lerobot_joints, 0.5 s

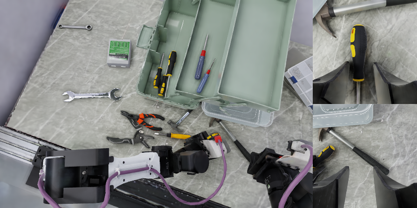R joints 6 44 38 -36 3 2, 238 -287 161, 75 3 -66, 4 -100 0, 38. L joints -68 120 63 21 -19 -12, 233 -152 19, 59 -60 -55, -72 -70 -1, 39. Camera 160 16 763, 20 6 -98, 33 -95 1
{"right_j1.pos": 5.8, "right_j2.pos": 43.9, "right_j3.pos": 38.2, "right_j4.pos": -35.9, "right_j5.pos": 3.0, "right_j6.pos": 2.3, "right_grip.pos": 43, "left_j1.pos": -68.1, "left_j2.pos": 120.0, "left_j3.pos": 63.2, "left_j4.pos": 21.2, "left_j5.pos": -19.1, "left_j6.pos": -12.2, "left_grip.pos": 44}

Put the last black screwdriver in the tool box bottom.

{"right_j1.pos": 6.7, "right_j2.pos": 44.5, "right_j3.pos": 38.1, "right_j4.pos": -35.5, "right_j5.pos": 2.1, "right_j6.pos": 1.0, "right_grip.pos": 43, "left_j1.pos": -68.3, "left_j2.pos": 117.1, "left_j3.pos": 62.5, "left_j4.pos": 18.9, "left_j5.pos": -19.3, "left_j6.pos": -13.1, "left_grip.pos": 0}
